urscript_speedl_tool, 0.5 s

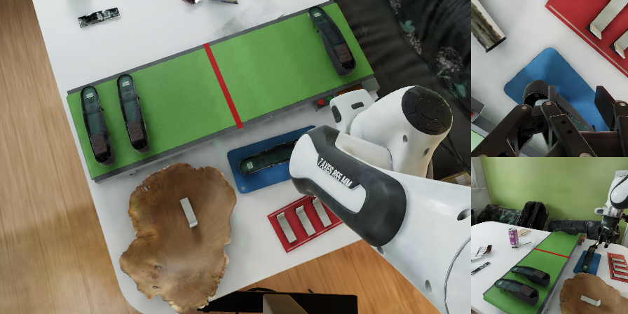R 209 756 180, -10 99 5, -43 0 -90, 46. Camera 854, 1 97 24, 100 -1 0

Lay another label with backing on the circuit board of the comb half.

speedl(in_tool([0.075, 0.028, 0.017, 0.16, -0.13, 0.96]), a=5)
rq_move(143)
